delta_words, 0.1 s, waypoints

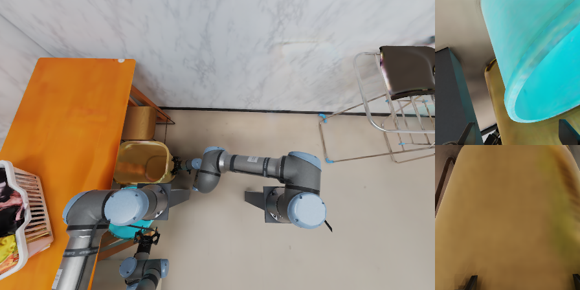R -390 1264 170, -84 55 1, -1 0 -100, 87. L -452 1143 -252, -12 65 75, -91 -37 18, 88. Camera 1514, 0 96 27, 100 0 0

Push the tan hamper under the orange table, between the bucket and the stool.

R left 27 up 1 near 1 tipaway 0 open 1 L right 0 ccw 1
